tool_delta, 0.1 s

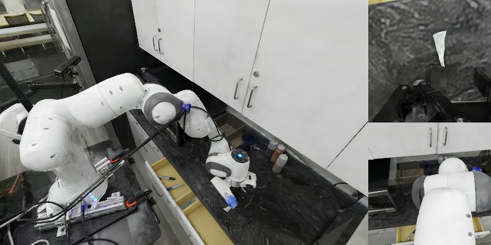R 240 931 451, 7 100 -1, -48 4 87, 61. Camera 1036, -1 67 74, 100 1 0

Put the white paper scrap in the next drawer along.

R488493502499497496499
